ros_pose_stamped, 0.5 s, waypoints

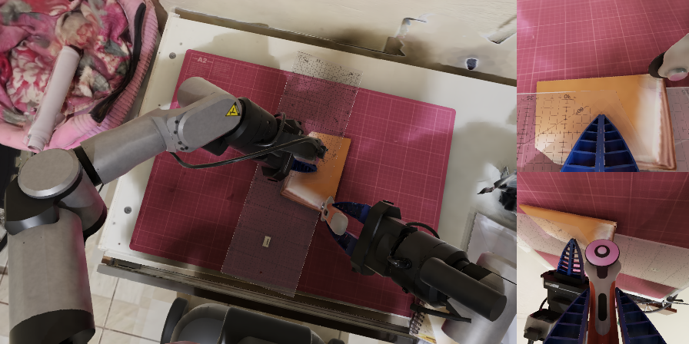R 307 -65 117, 33 61 -72, -94 14 -31, 28. L 406 -13 23, -7 -72 -69, -99 11 -1, 0. Camera 194 53 891, 20 4 -98, 23 -97 1
right_pose: {position: {x: 0.3071, y: -0.0647, z: 0.1166}, orientation: {x: -0.646, y: 0.665, z: 0.115, w: 0.357}}
right_gripper: {position: 0.0278}
left_pose: {position: {x: 0.4062, y: -0.0126, z: 0.0230}, orientation: {x: 0.614, y: -0.685, z: 0.263, w: 0.289}}
left_gripper: {position: 0.0000}

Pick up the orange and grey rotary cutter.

right_pose: {position: {x: 0.3061, y: -0.0642, z: 0.1068}, orientation: {x: -0.644, y: 0.666, z: 0.117, w: 0.357}}
right_gripper: {position: 0.0000}
